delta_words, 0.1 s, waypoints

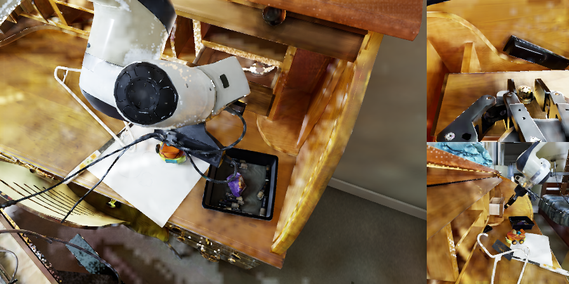R 20 507 372, 29 78 56, -90 1 44, 23. Camera 700, -1 89 46, 100 1 0

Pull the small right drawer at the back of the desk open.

R left 20 up 1 near 47 tipnear 1 tipleft 1 close 22
